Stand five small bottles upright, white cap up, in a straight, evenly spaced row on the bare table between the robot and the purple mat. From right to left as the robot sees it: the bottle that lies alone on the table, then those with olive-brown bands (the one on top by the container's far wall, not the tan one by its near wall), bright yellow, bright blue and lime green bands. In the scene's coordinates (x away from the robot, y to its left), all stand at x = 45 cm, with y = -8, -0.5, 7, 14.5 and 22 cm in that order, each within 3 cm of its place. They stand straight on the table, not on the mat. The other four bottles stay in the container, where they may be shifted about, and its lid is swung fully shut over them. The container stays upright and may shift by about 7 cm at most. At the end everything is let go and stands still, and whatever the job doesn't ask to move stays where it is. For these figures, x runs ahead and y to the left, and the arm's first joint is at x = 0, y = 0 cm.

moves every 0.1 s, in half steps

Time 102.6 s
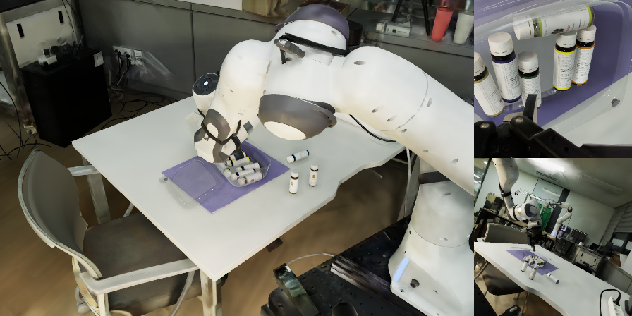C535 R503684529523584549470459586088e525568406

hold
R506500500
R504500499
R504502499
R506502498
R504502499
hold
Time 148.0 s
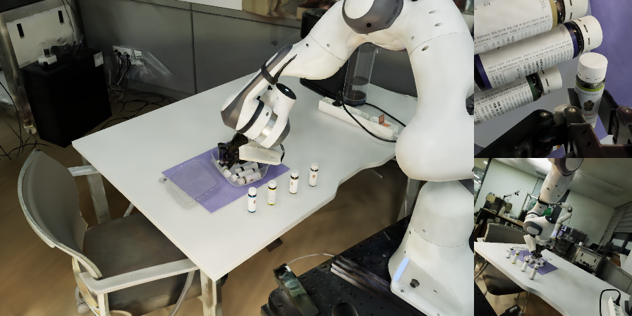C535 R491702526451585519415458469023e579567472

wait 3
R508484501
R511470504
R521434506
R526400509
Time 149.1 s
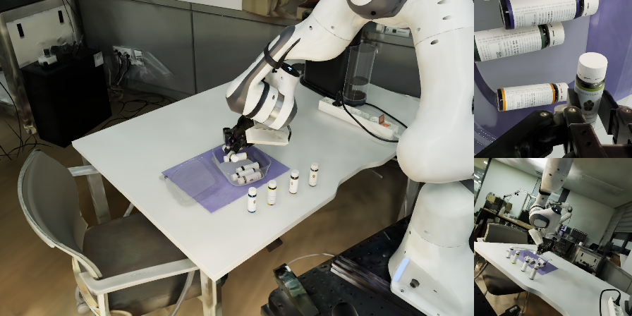C535 R496689529458589520414468460023e575553461

R510404457509478455490
R504412446509478455490
R503424439507478457490
R506436437506478455490
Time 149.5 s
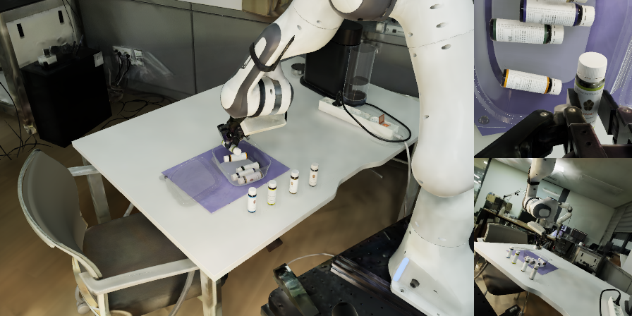C535 R497681523477595520416491447023e561543443

R507446435505478456490
R506450437505478456490
R503456436502478456490
R500458436502476456490
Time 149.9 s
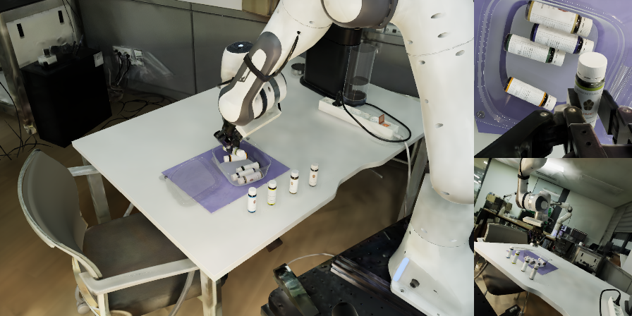C535 R498678514498598521425512435023e556540432

R496460437500476457490
R491460441500476457490
R488462447497478457490
R487462448497478457490
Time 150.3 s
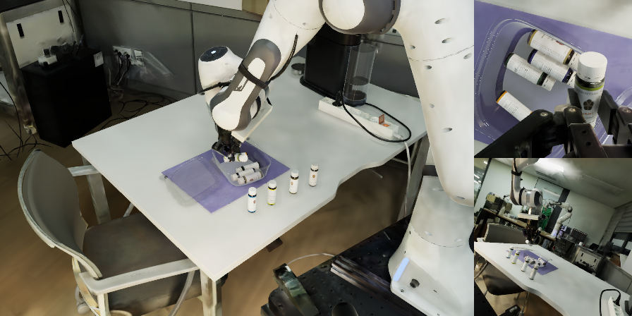C535 R499678505515597521439525425023e553539426

R484466451496478456490
R482474452496478456490
R481480453495476454490
R478486453492474454490
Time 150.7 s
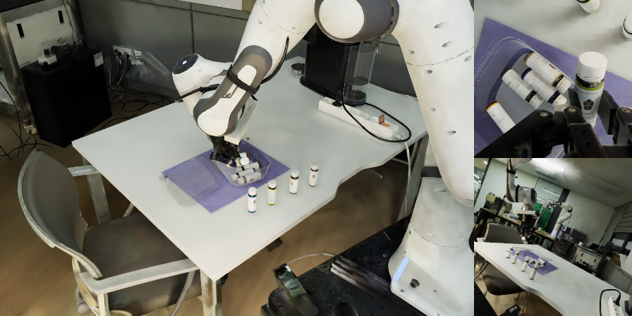C535 R500677495536591520458535417023e548541422

R475490453491474453490
R473492454489474454490
R471494454486476454490
R471496454486476454490
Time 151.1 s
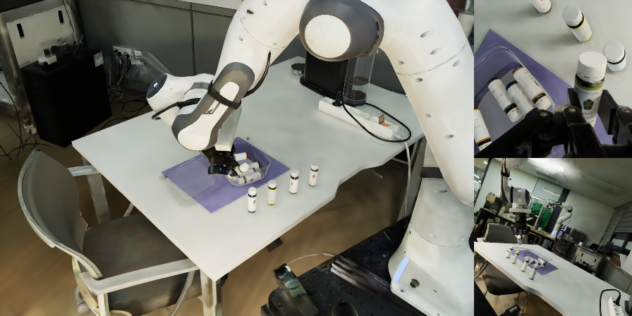C535 R500678487551583520475537410023e542546420

R471498454483476453490
R469500452483478453490
R468504454482478455490
R466506455481480453490
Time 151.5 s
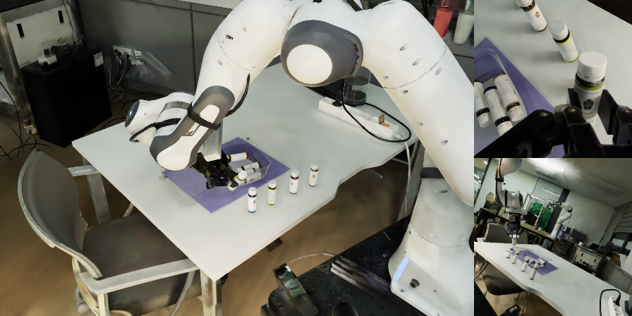C535 R500682479569570519496530405023e533557419

R468510457479480455490
R466514458478482453490
R467520462478484453490
R464524465476484454490
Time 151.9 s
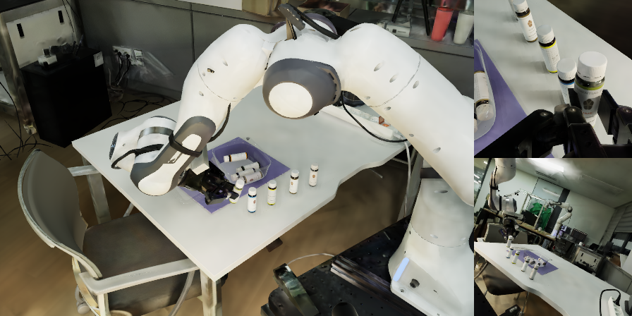C535 R500687472582554519511517402023e525572418

R465530472476486454490
R465532478476488457490
R466520485482492468490
R465518490487494479490
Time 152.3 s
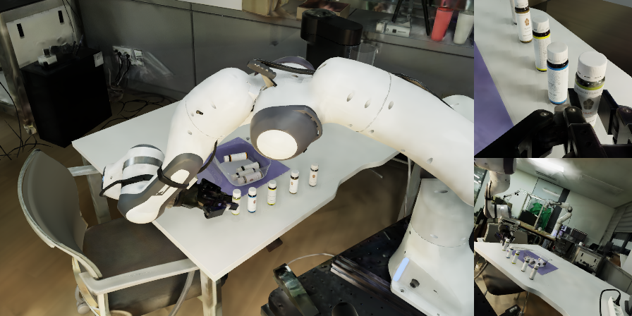C535 R500693470590540518518504402023e521590419

R467512492494498490490
R467502492495500494490
R469496492
R471490491
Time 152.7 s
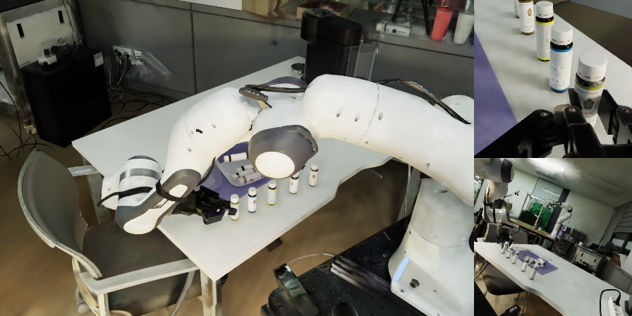C535 R499698470592535519520500402023e520601420

R474492488
R475494487
R475500487
R475502487
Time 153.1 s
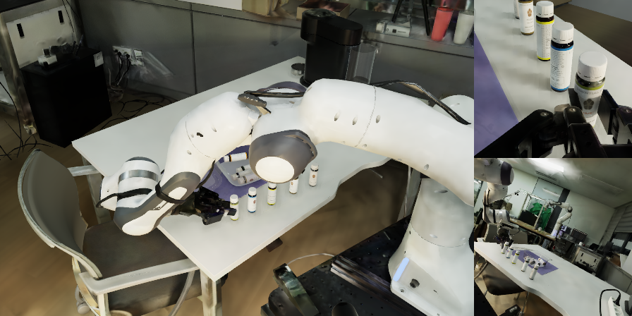C535 R499698470592534518519500402023e520603420

R475502487
R475502487
R475502487
R475502487
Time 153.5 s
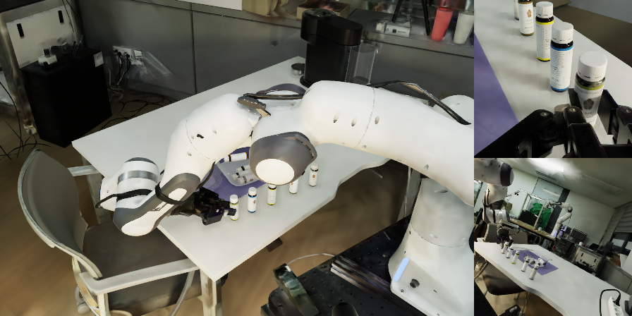C535 R499698470593533518519500402023e520605420

R475502487
R475502487
R475502487
R475502487
R488500492498498501540
R502498499500500500540
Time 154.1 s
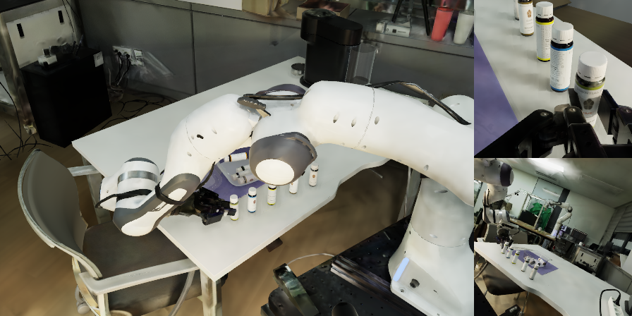C535 R499698470593533518519500402023e520605420

R502498499500500500540
R497496497500500500538
R474476491501498502529
R451460487500498503519
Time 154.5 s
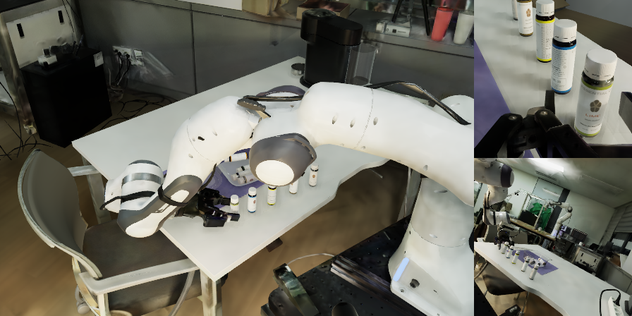C535 R501700471593532517518499402065e520606421

R436448484508494512509
R429440482514494519500
R436438484522492531500
R443438489528490539500
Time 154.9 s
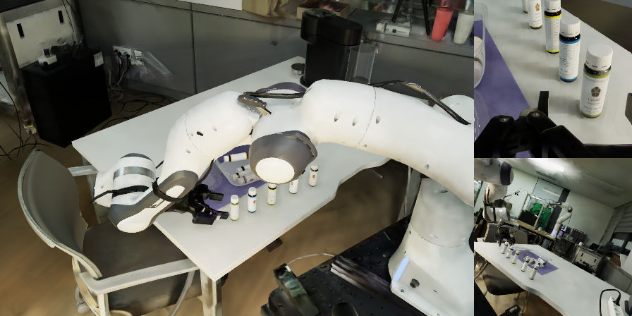C535 R494698472590538521521504402069e520604420

R459432496531490542500
R475428498531492542500
R489430502531494545500
R497432503531494545500
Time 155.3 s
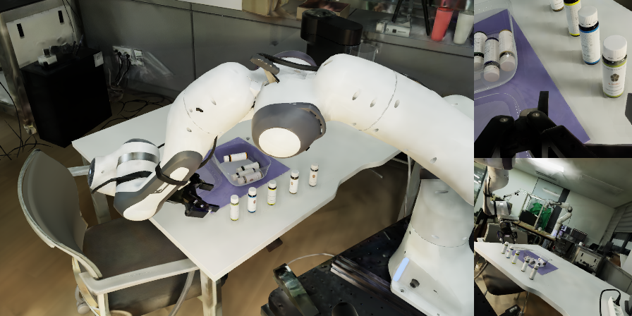C535 R486693476578553534523526406069e521584415

R504436505529494546500
R507438505529494546500
R508442506528494547500
R508444509528494547500
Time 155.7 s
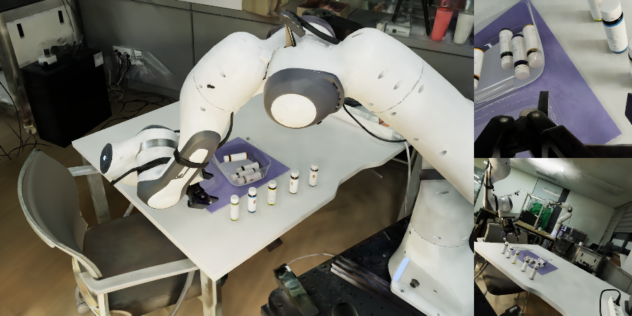C535 R485688482563562546520544412069e526568412

R509448511528494550500
R508450512528496550500e564390479
R508454512526496551500e561402482
R506458513526496551500
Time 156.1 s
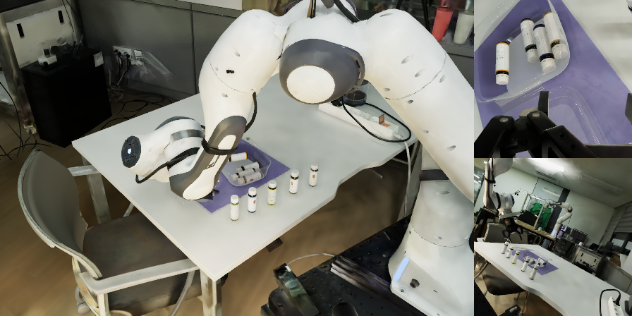C535 R486686488546567558512560421069e531557410

R507466515525496553500
R506474513523496551500
R502486506523496551500
R500494500521498548500
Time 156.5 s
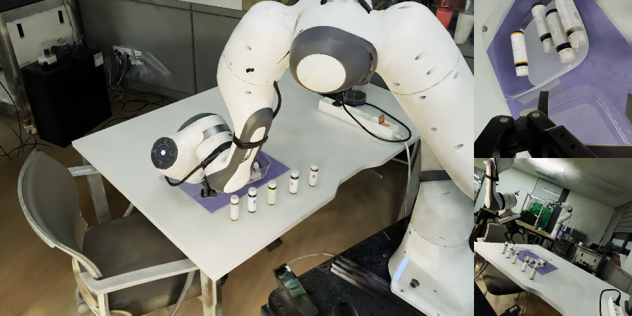C535 R487686493530568567502569428069e535552408

R495492494516498539500
R491492489512500529500
R485490492508502522500
R479492494507502518500
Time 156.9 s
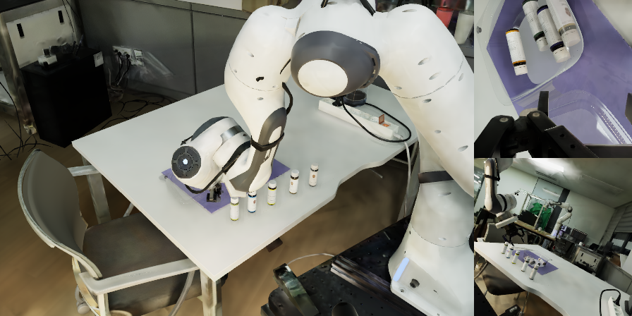C535 R489689492519568571493573432069e535552405

R477494498507502515500
R476496500507500515500
R477494501508500512500
R477488501506500510500
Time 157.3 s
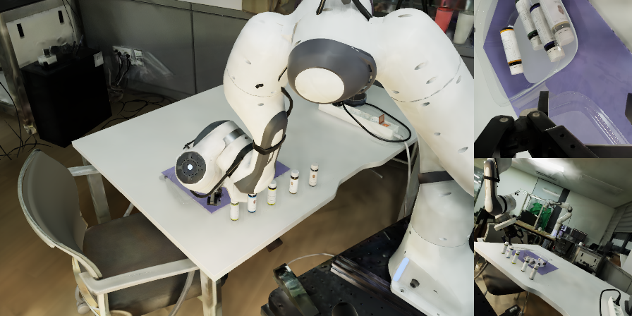C535 R490692492517567572491574433069e533553404

R476482500505502509500
R476478500505502509500
R473476500505502509500
R473476500505500509500
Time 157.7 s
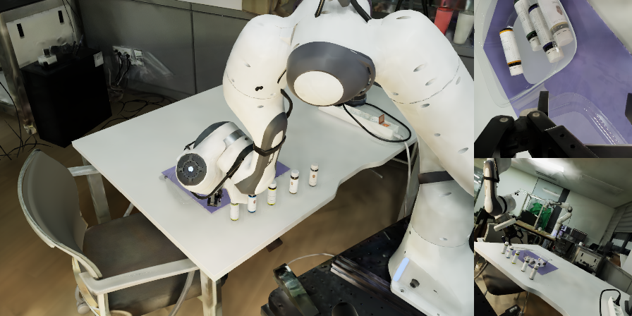C535 R489692492517567572489574434069e533554403

R476478500504500507500
R482482500
R490488501
R498492501
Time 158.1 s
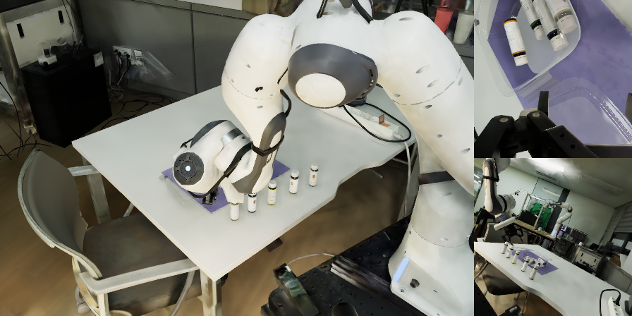C535 R486689492515566574488575435069e533554402

R503496500
R504498499
R504500499
R504500499
R504500499
R504500499
R504500499
R504500499
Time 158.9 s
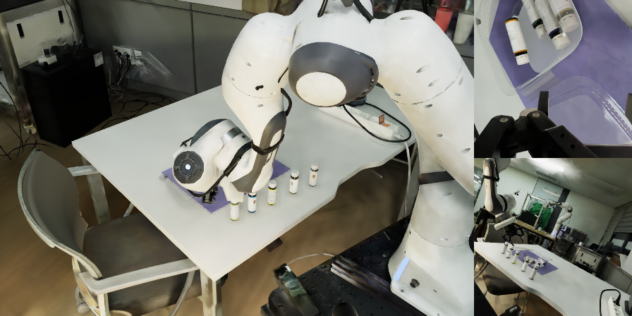C535 R486689492514566574487575435069e533553402

R504502499
hold
hold
hold
hold
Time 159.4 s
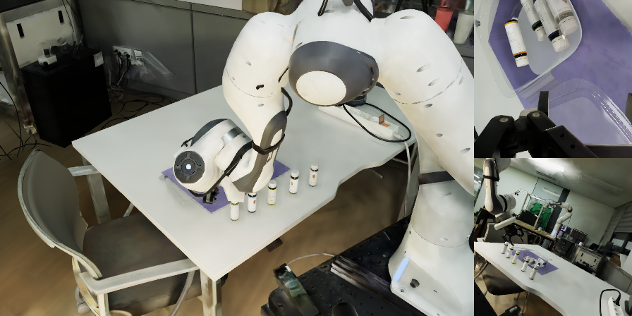C535 R487689492515566573487575435069e533553402

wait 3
R500504500
R498510501
R498514501
R498518504500502500500
R498522507
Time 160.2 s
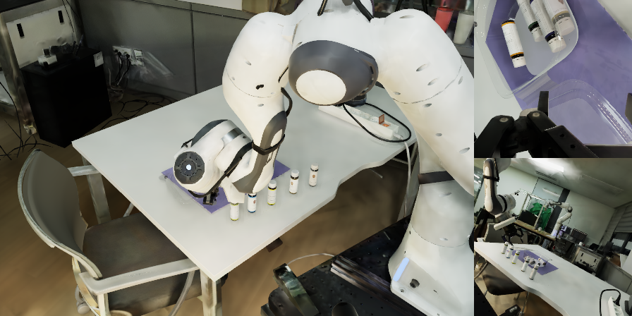C535 R487690492515567573487574434069e533553403

R497524508
R495528510502504499500
R492530509
R489530509
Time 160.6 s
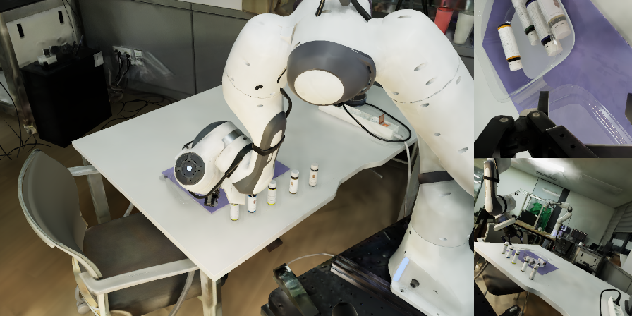C535 R488692492516568572487574434069e533554404

R489532509
R488534510503506500500
R488534510504506502500
R486532515504506502500
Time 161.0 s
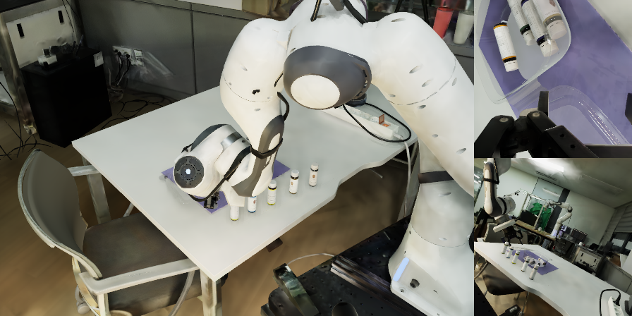C535 R487694492516567572488574434069e532556404

R486530517504506502500
R484526522503506503500
R483522523501506502500
R483520523
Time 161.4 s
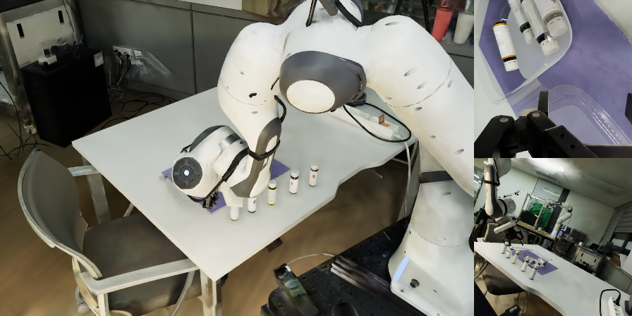C535 R487695494516567572487574434069e531557405

R483520523
R483518523
R483520520
R483520520502500499500
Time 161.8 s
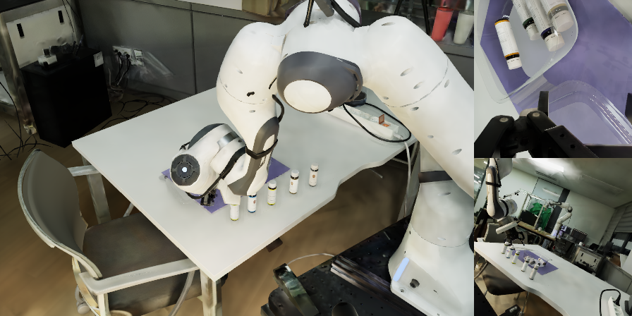C535 R485695497516567572485574435069e530558406

R483520520504498499500
R483518520504496499500
R483518523506492498500
R481514527509490498500
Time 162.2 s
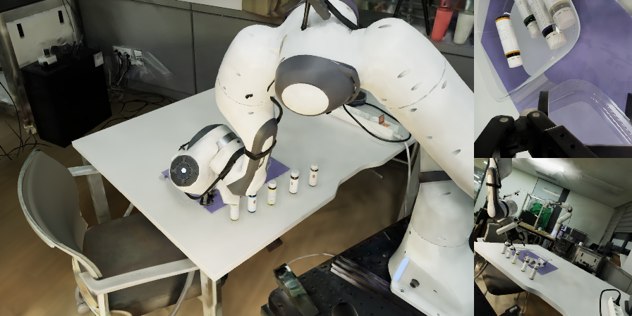C535 R485696498516566573487575435069e529560407

R481512530509488498500
R478512530510484499500
R478512530511482501500
R478510527511484501500
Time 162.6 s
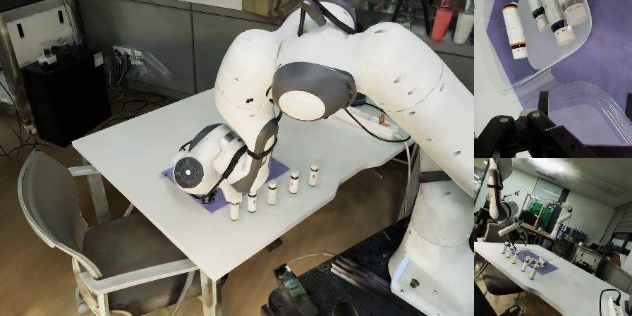C535 R484696501513564576492577437069e528561406

R477510525511486501500
R474506525513486502500
R474506522510488502500
R473502518510492502500
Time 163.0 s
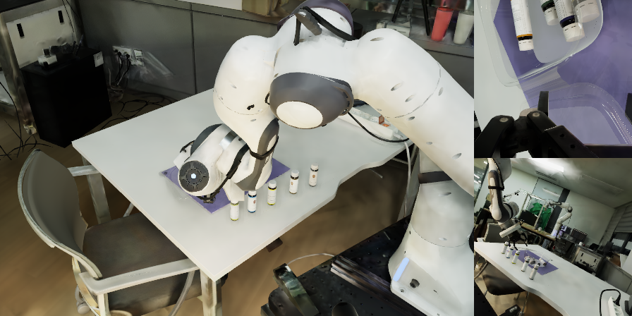C535 R484695503509561578496579439069e527563404

R472498514510496502500
R472496511508496503500
R471492509510498502500
R472490508510500502500
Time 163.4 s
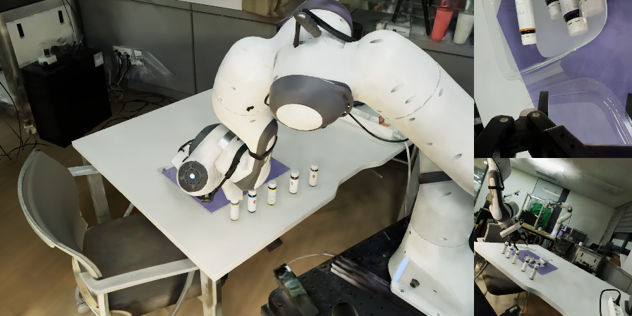C535 R482694503508560579496580440069e527563404

R474490509511500501500
R475488508511502501500
R477488507511502501500
R478490506510504502500
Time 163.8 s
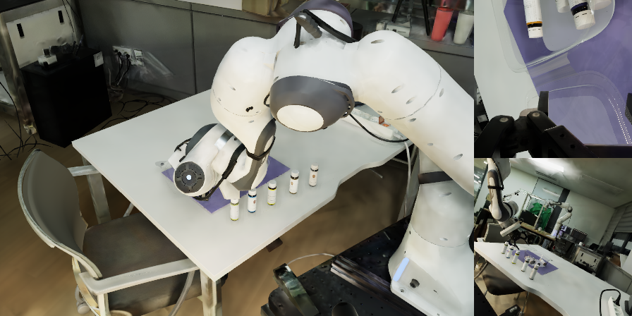C535 R480692504508558581496581442069e527563403

R477490504508504501500
R477488504508504501500
R479488503508504501500
R479488500507504499500
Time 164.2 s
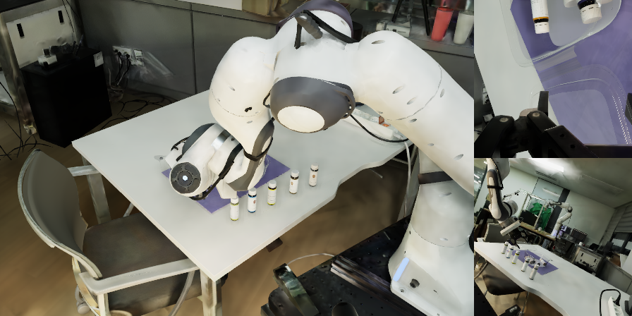C535 R478690504508556582495583444069e527563402

R479488500507504499500
R480490499506504498500
R483494499
R487498498
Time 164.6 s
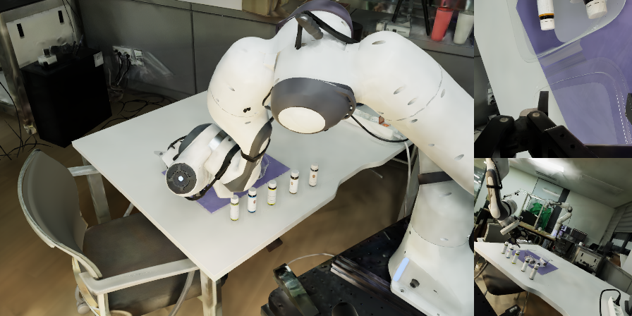C535 R477689504509555583495584445069e527563402

R490500498
R490500498
R490500498
R490502498
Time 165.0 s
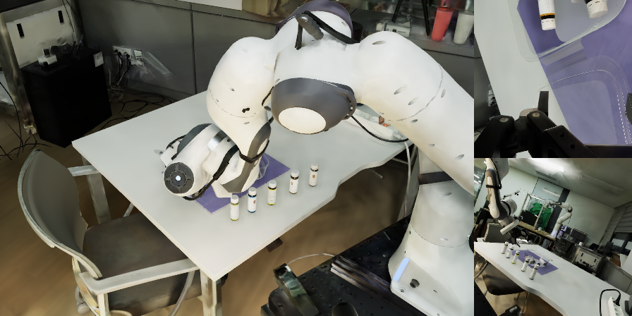C535 R476688504510555583494584446069e527563401

R493504498
R496506501
R498506504
R500504506
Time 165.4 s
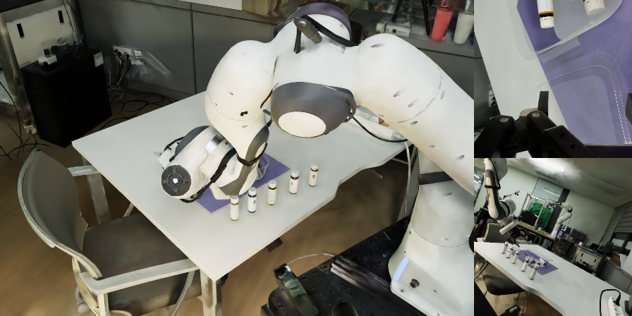C535 R475689503511554583495584446069e526564401

R500500506
R501498504
R500496503
hold
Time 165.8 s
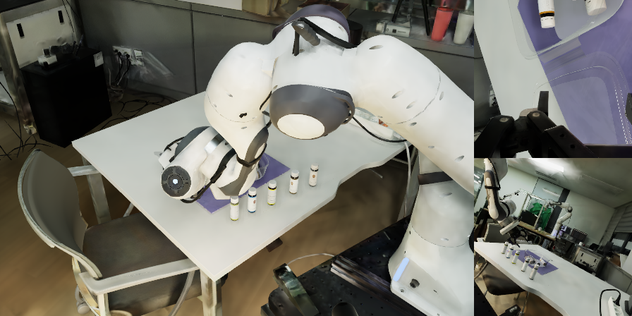C535 R475689504511554584495584446069e526565401

hold
hold
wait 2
R482482494498506501500
R464462489498514501500
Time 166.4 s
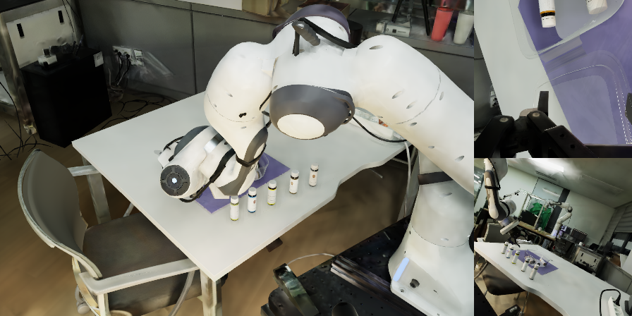C535 R474688504512554584494584447069e526565401

R453440488497524503500
R449428484494532502500
R455418488487540503500
R464412495483546504500
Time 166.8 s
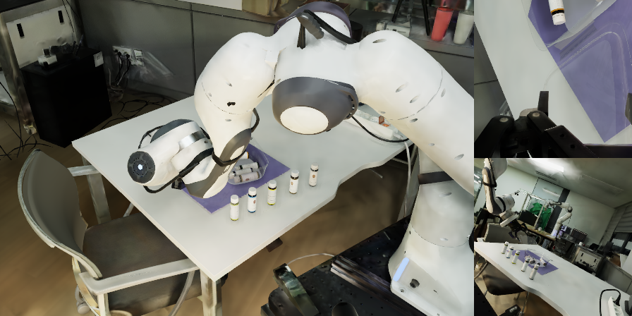C535 R467678502525555580484584448069e527563402

R485416507474546509500
R502424514469542513500
R524434522465538517500
R541438523462536520500
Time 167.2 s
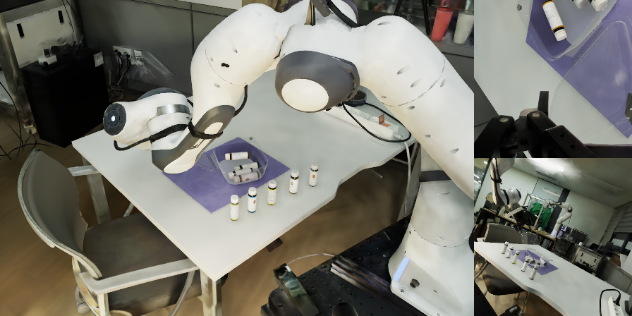C535 R467667505536566565466575443069e531558409

R551446522460534524500
R554450517460534527500
R559460513461532528500
R563470506462532530500
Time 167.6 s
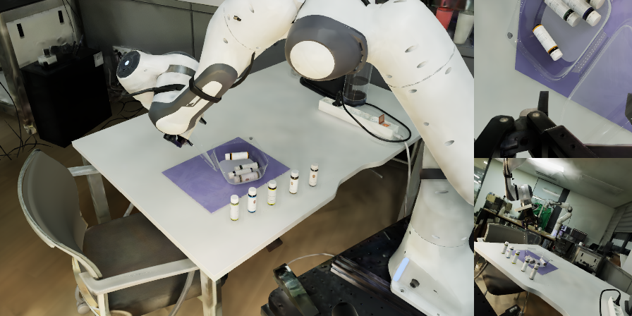C535 R474661510536582545447558438069e537551418

R568476502462532530500
R568480502464532531500
R561488497465528536500
R557496493467524539500
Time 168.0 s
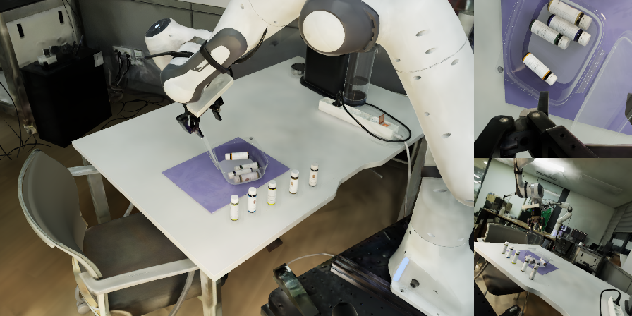C535 R482659513531591526431540440069e544545424

R552506490470522545500
R551512485471520546500
R551512482471520546500
R551512482474520546500
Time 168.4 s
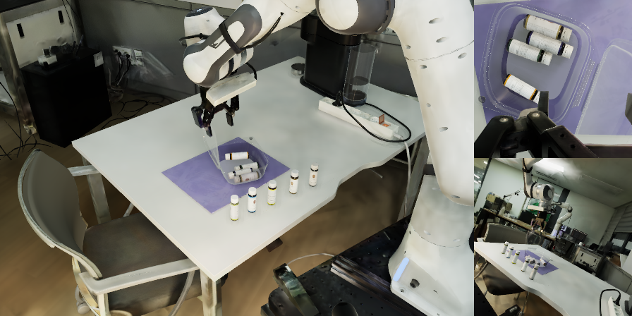C535 R490662513510599506417512445069e554540430

R551510485474520546500
R550510488476522545500
R557518498477522547500
R560524509480522547500
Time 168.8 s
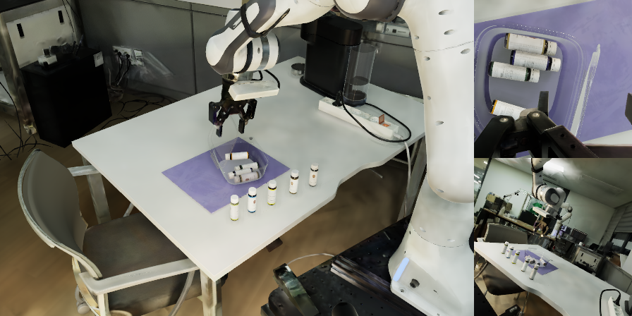C535 R496665513490599493412488454069e561537434

R565532517482522547500
R568538520485522547500
R564548522485520547500
R559558523487520546500
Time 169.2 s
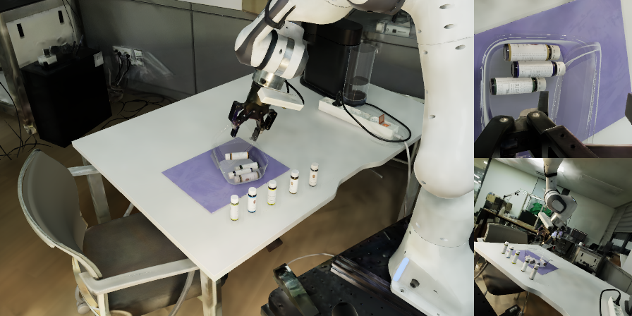C535 R506671517461591484415458468069e568538442

R554566519489514542500
R547570515487510537500e541540575
R540562510489504530500e539540569
R535552510493502525500
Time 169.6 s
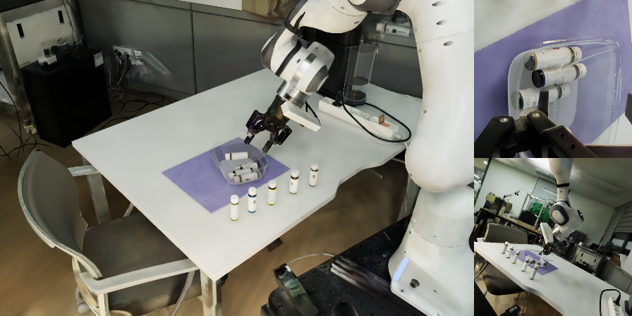C535 R515681519445581482423442475069e573542451

R532528515494500518500
R529510518496500511500
R531472521498500507500
R535442520
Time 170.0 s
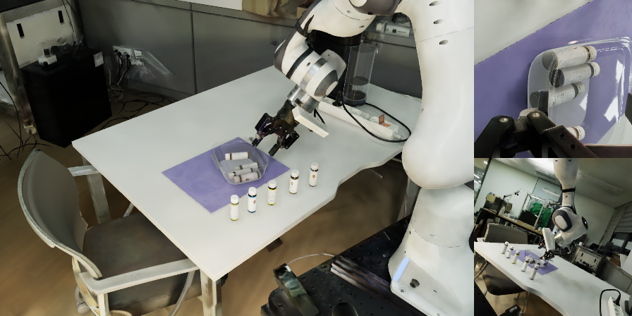C535 R520683521440578481426437476069e577544455

R541408517
R550382512
R544404502
R532434491
